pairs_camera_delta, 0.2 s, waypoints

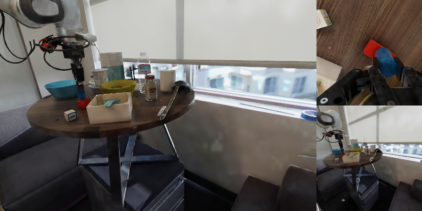R -317 -75 679, 1 93 36, -54 -30 79, 29. Camera 240, -5 -93 -36

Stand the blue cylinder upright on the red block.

position x=+5 y=+1 z=+0 rotation rx=-0.8 ry=+0.8 rz=-2.1 grip=-29
